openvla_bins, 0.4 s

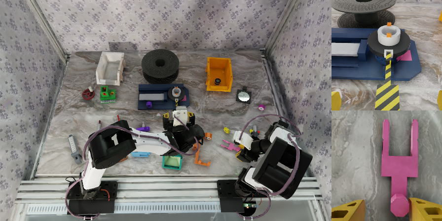R 324 178 960, -44 29 85, 43 -76 48, 35. L 54 19 967, -3 -66 75, 100 -5 -1, 80. Camera 947, -1 -49 -87

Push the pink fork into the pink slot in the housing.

128 128 128 128 129 128 52 128 128 128 128 128 128 218
